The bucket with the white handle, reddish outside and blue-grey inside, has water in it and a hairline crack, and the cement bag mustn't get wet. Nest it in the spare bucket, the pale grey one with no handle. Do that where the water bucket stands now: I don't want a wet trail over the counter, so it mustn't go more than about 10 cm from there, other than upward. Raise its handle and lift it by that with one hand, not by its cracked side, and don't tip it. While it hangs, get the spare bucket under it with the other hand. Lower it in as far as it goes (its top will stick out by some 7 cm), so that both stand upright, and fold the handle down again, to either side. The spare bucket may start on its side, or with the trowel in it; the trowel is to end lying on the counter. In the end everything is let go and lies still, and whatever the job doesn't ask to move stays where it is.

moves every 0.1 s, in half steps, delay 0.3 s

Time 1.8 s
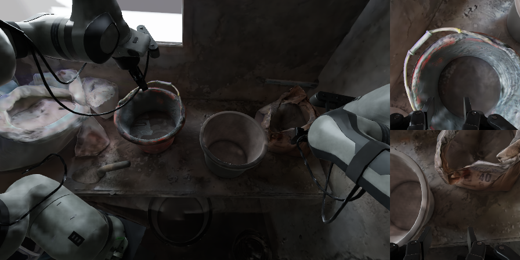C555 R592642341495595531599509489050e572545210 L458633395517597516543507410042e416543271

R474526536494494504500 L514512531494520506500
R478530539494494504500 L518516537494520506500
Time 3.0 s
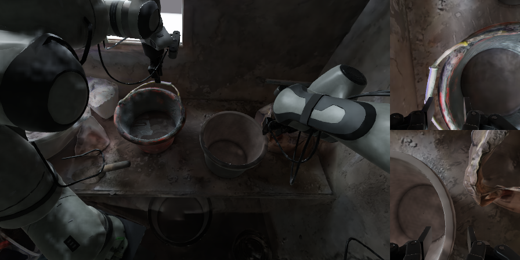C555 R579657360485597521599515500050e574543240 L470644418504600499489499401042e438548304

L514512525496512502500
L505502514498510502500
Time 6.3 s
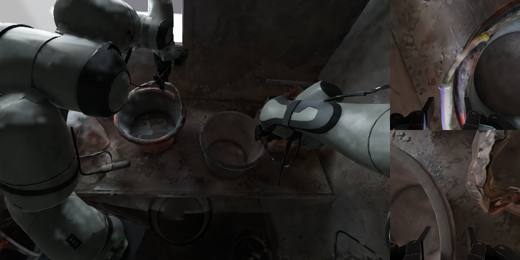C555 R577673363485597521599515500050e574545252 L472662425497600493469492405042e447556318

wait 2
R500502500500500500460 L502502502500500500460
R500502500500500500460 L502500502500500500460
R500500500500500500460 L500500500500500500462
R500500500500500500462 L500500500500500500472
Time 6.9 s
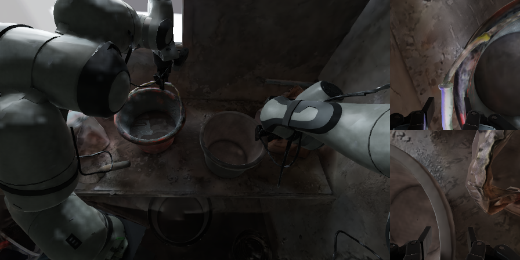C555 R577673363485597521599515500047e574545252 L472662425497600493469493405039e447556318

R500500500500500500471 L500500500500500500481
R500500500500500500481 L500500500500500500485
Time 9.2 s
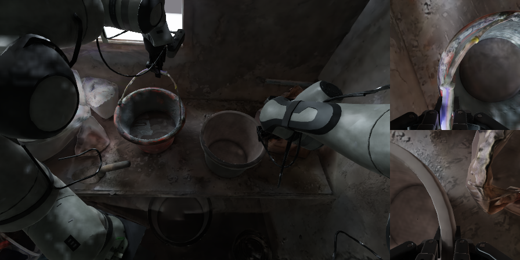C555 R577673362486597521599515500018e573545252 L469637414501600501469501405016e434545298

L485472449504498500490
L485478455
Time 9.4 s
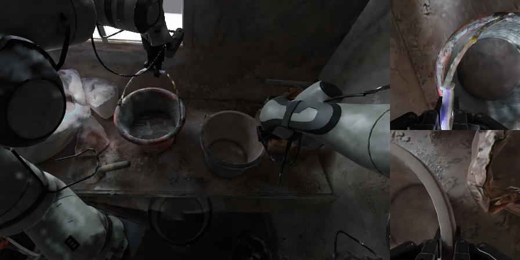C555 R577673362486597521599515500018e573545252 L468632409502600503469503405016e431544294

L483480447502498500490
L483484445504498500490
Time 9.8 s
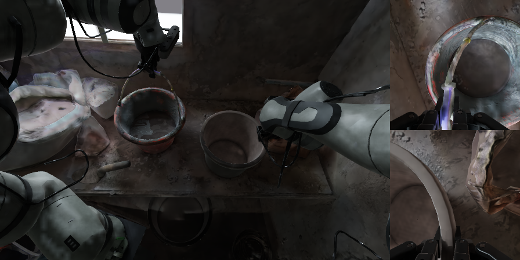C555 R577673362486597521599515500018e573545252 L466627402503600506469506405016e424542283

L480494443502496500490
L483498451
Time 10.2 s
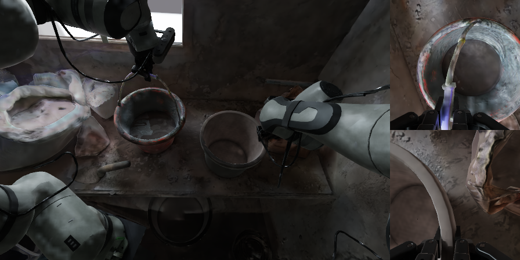C555 R577673362486597521599515500018e573545252 L463624392503600509468509406015e417543273

L493474484
L496464492
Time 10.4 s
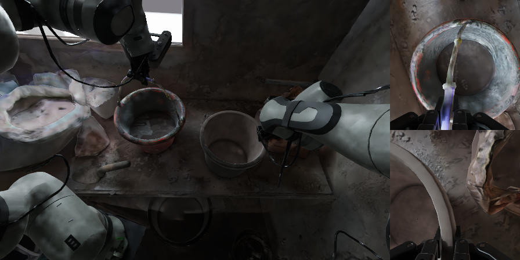C555 R577673362486597521599515500018e573545252 L462623387504599510469510406015e415543269

L500456502
L502448506
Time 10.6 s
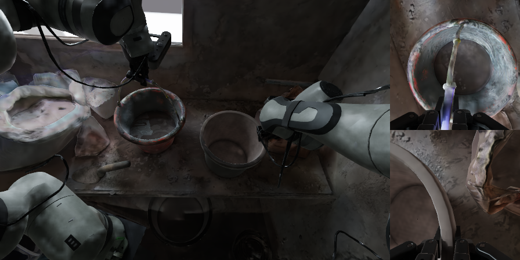C555 R577673362486597521599515500018e573545252 L461623385502600508469509405015e414544268

L500434506
L498424506
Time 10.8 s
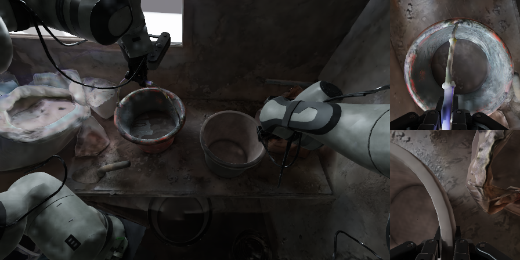C555 R577673362486597521599515500018e573545252 L461622385502600508470508405014e414544268

L494408506
L492398504
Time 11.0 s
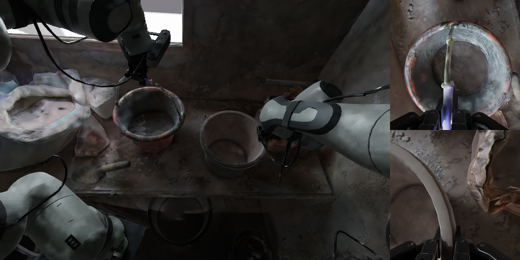C555 R577673362486597521599515500018e573545252 L461619385502600508470508405013e414544268

L492412504
L492414502
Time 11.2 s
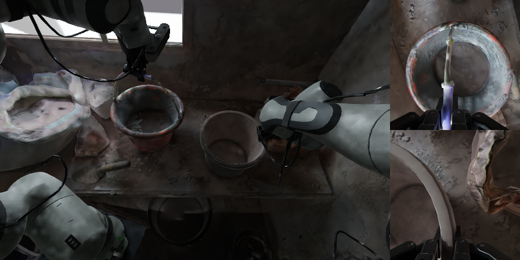C555 R577673362486597521599515500018e573545252 L460614385502600508470508405013e414544268

L492414502
L492412504
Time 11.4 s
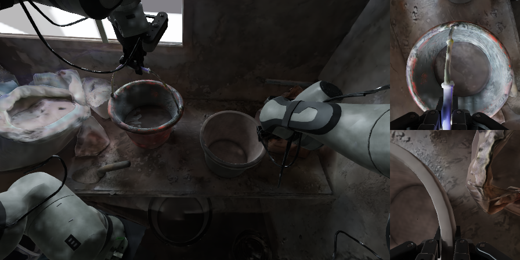C555 R577673362486597521599515500018e573545252 L459606385502600508470508405013e414544267

L492404504
L492406504
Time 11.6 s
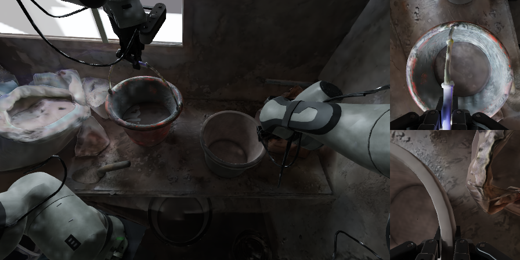C555 R577673362486597521599515500018e573545252 L458602385502600507470508405013e414544268

L492414504
L490410503
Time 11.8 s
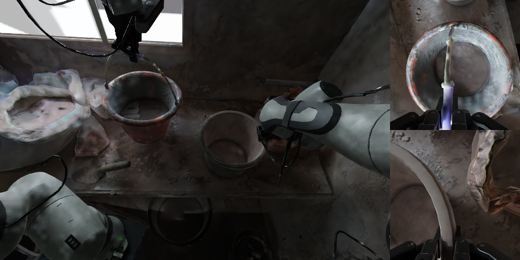C555 R577673362486597521599515500018e573545252 L457595385502600508470508405013e414544268

L490408503
L492412502
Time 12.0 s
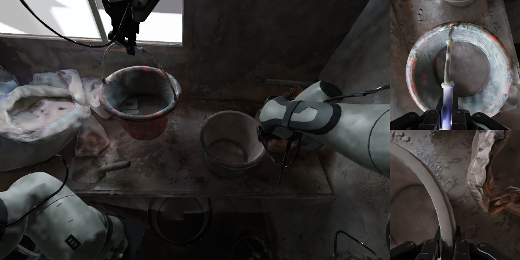C555 R577673362486597521599515500018e573545252 L457588385502600508470508405013e415543269

L492418502
L494432502
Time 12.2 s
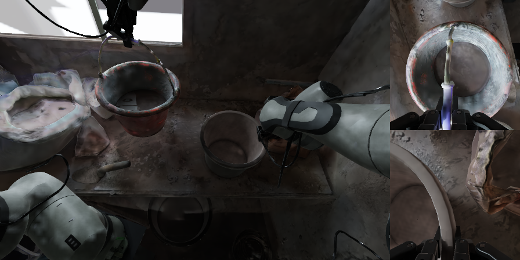C555 R577673362486597521599515500018e573545252 L456583385502600508470508405013e416543270

L494438502
L496440502
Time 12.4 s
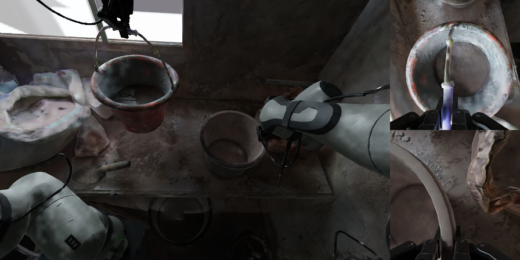C555 R577673362486597521599515500018e573545252 L455576385502600508470508405013e417543272

L496446502506500498490
L496452502
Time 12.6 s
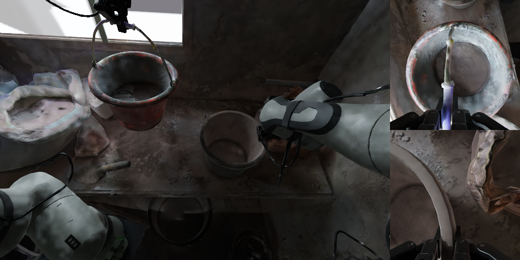C555 R577673362486597521599515500018e573545252 L455573385502600507470508405013e417543273

L496458502
L496458500
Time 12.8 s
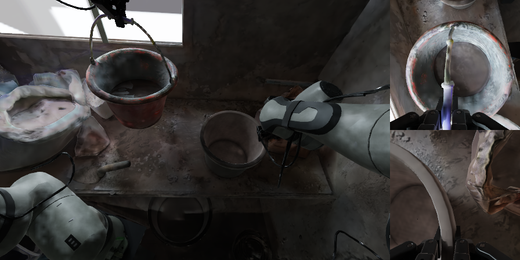C555 R577673362486597521599515500018e573545252 L454570386502600508470508405013e418543274

L496456500
L496456500
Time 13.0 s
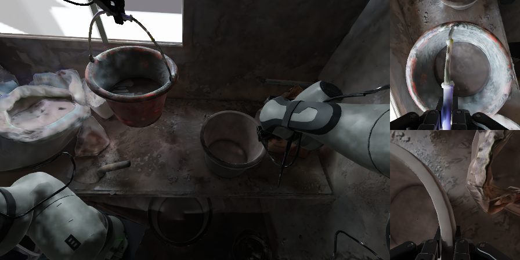C555 R577673362486597521599515500018e573545252 L454569386503600508470508405013e418543275

L498458502
L500466502
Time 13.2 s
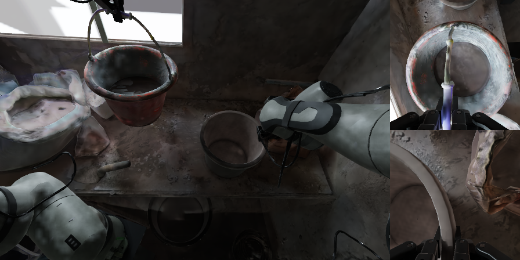C555 R577673362486597521599515500018e573545252 L454567386503600507470508405013e419543275

L500472502
L498472500
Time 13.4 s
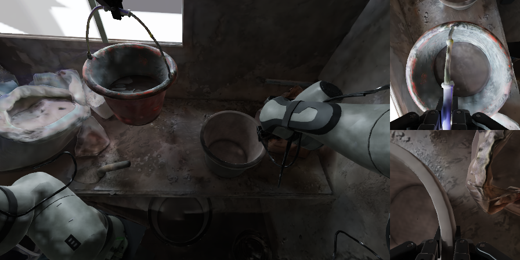C555 R577673362486597521599515500018e573545252 L453566385503600508470508405013e419543276

L498472500
L498472500
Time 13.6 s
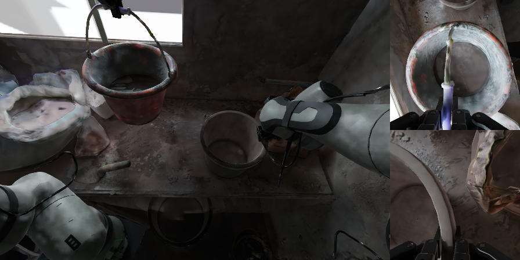C555 R577673362486597521599515500018e573545252 L454566386503600507470508405013e419542276

L498472500
L498472500
L498472500
L498472500
L498472500
L498472500
L498472500
L498472500
R498486502500500504490 L498462500
R496470502501500508490 L498454500
R467460510501498510490 L498456500
R439458516501498508483 L500466502
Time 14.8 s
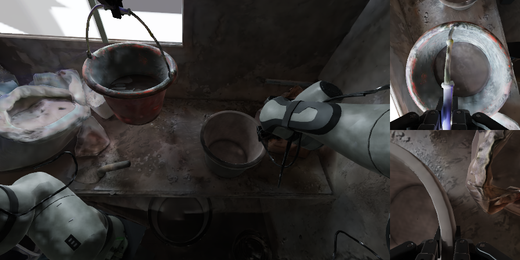C555 R577673363486597521599515499018e574545251 L454565386503600507470508405013e419542276

R441472514500498506485 L500476502
R443486514500498504486 L500474502
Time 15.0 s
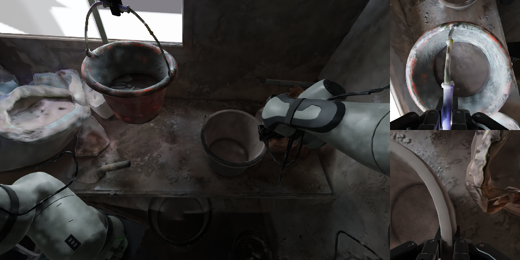C555 R576669363483596521598517499015e573545251 L453563386503600508470508405013e420542277

R443490518500500502486 L498472500506500500490
R419490525 L498470500506500500490
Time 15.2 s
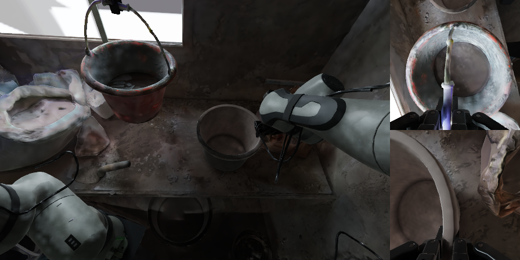C555 R569667365482596521598519500014e573545250 L454564386502600507470508405013e420542277

R439488518 L498472500506498500490
R451490513 L498472500506498500490
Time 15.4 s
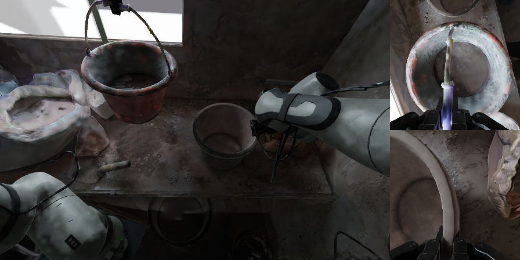C555 R565668366482596521598519499014e572545251 L454563386503600507469508405013e420542277

R443488518 L498472500506498500490
R417488523 L498472500506500500490
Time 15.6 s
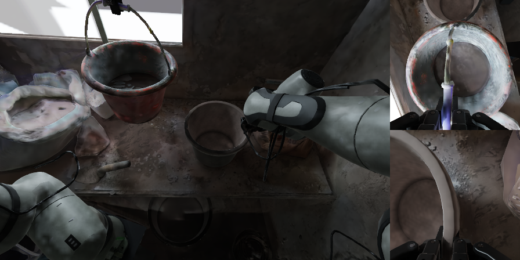C555 R557668368482596521598519499014e571546253 L454563386503600507469508405013e420542277

R439490518 L498472500506500500490
R453488515 L498472500506500500490
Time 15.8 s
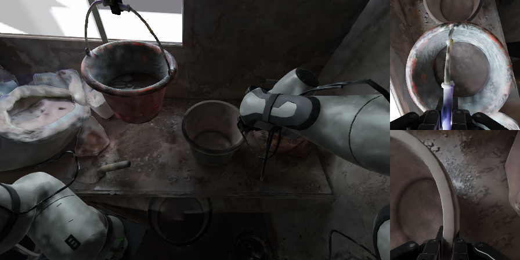C555 R553668370482596521598519499014e570546254 L454563386503600507470508405013e420542277

R443488518 L498472500506498500490
R417488523 L498472500506498500490
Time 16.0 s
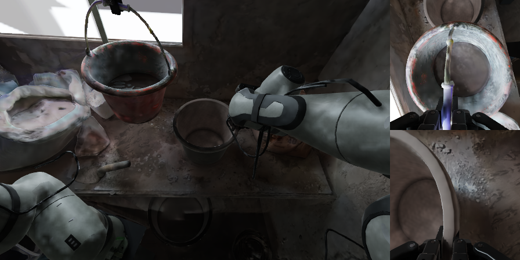C555 R546668372482596521598519499014e568547256 L454563386503600507469508405013e420542277

R439490516 L498472500506498500490
R453488515 L498472500506498500490
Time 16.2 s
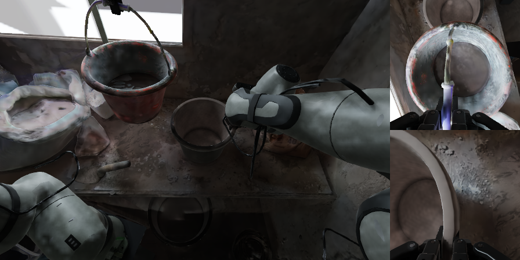C555 R542668374482596521598519499014e567548258 L454563386503600507469508405013e420542277

R443486518 L498472500506498500490
R417486521 L498472500506500500490
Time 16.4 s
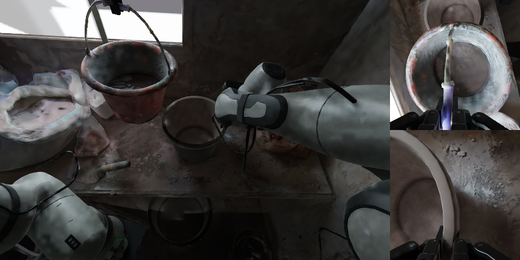C555 R534668376482596521598519499014e566548260 L454563386503600507469508405013e420542277

R439490516 L498472500506500500490
R453488515 L498472500506500500490
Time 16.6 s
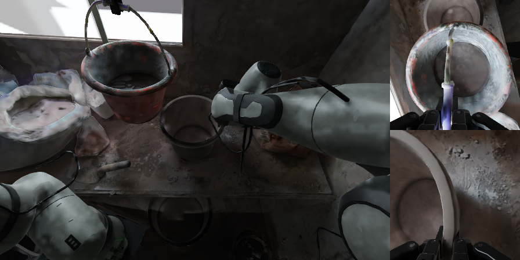C555 R531668377482596521598519499014e564549262 L454563386503600507470508405013e420542277

R443486518 L498472500506498500490
R417486521 L498472500506498500490
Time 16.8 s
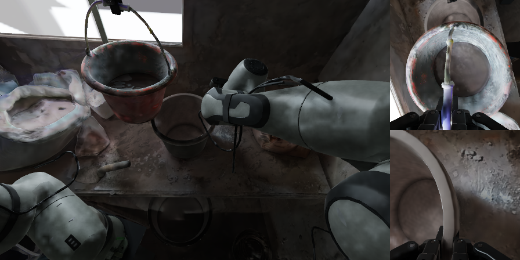C555 R523668379481596521598519500014e563551264 L454563386503600507469508405013e420542277

R439488512 L498472500506498500490
R453488513 L498472500506500500490
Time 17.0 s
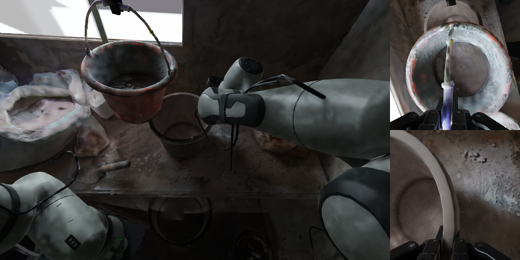C555 R519668381482596521598519499014e561552267 L454563386503600507469508405013e420542277

R449486515 L498472500506500500490
R431486518 L498472500506498500490
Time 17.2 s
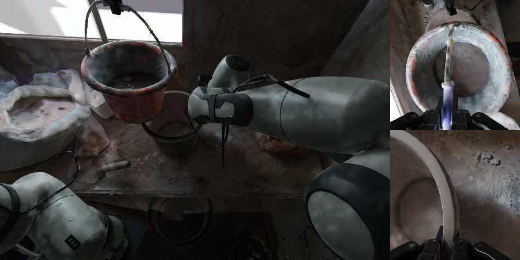C555 R511668383481596521598519500014e559553269 L454563386503600507469508405013e420542277

R452488509 L498472500506498500490
R472490506 L498472500506498500490
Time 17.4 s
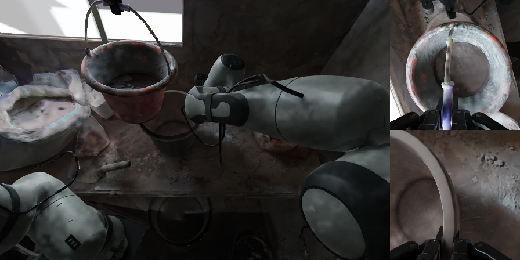C555 R508668384482596521598519499014e558555271 L454563386503600507469508405013e420542277

R472492506 L498472500506500500490
R462494506 L498472500506500500490
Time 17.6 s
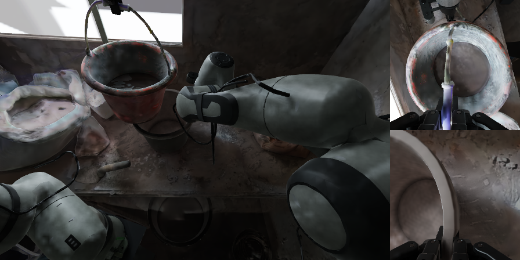C555 R502669386482596521598519499014e556556273 L454563386503600507470508405013e420542277

R474498504 L498472500506498500490
R490500501 L498472500506498500490
